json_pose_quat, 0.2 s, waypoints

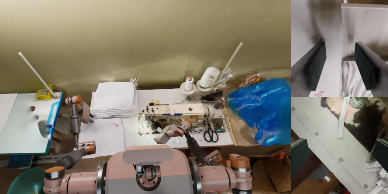R 338 -93 118, 30 32 -90, 73 -69 0, 77. L 528 422 37, 1 -26 -96, 100 4 0, 35. Camera -95 10 1301, 54 -2 -84, -5 -100 -1
{"right": {"position": [0.338, -0.093, 0.118], "rotation": [0.090, -0.895, -0.386, -0.205], "gripper": 0.077}, "left": {"position": [0.528, 0.422, 0.037], "rotation": [0.095, 0.686, 0.715, -0.094], "gripper": 0.035}}

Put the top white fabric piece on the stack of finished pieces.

{"right": {"position": [0.338, -0.095, 0.116], "rotation": [0.090, -0.895, -0.387, -0.203], "gripper": 0.078}, "left": {"position": [0.527, 0.423, 0.034], "rotation": [0.093, 0.689, 0.713, -0.092], "gripper": 0.034}}
